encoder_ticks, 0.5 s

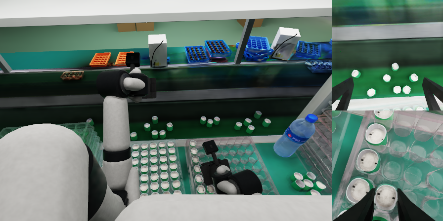R joints 39 25 -18 -142 -1 59 3, 364 -86 43, 57 19 -80, 31 -95 0, 28. L joints 3 1 0 -142 19 90 19, 546 173 296, 75 0 -66, 0 -100 0, 89. Torso joints 704. Base. Camera 66 60 673, 70 2 -71, 1 -100 -2
2496,2333,1840,434,2031,2716,2083,28,2087,2058,2043,431,2267,3068,2269,89,704,0,0,2048

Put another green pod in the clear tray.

2495,2330,1840,434,2031,2719,2083,43,2087,2058,2043,431,2267,3068,2269,89,704,0,0,2048
